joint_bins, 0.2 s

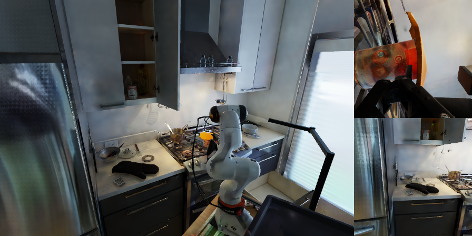R joints -52 37 -7 -120 154 106 -65, 466 -578 169, 84 -54 5, -15 -15 98, 66. Camera -274 707 870, 64 -70 -33, -74 -68 0

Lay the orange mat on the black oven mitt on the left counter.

128 129 128 129 128 128 128 71
